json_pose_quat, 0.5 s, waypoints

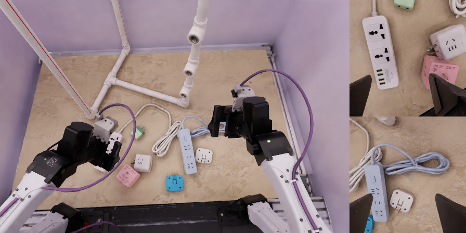R 279 -226 184, 66 26 -71, 11 -96 -24, 88. L 218 174 128, 46 -36 -81, -54 -84 6, 84. Camera -9 -49 909, 41 -2 -91, -5 -100 0
{"right": {"position": [0.279, -0.226, 0.184], "rotation": [0.136, -0.925, -0.009, -0.356], "gripper": 0.088}, "left": {"position": [0.218, 0.174, 0.128], "rotation": [0.114, 0.915, -0.260, 0.286], "gripper": 0.084}}

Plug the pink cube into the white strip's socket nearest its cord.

{"right": {"position": [0.252, -0.204, 0.179], "rotation": [0.175, -0.948, -0.010, -0.265]}, "left": {"position": [0.168, 0.143, 0.134], "rotation": [0.071, 0.931, -0.321, 0.161], "gripper": 0.083}}
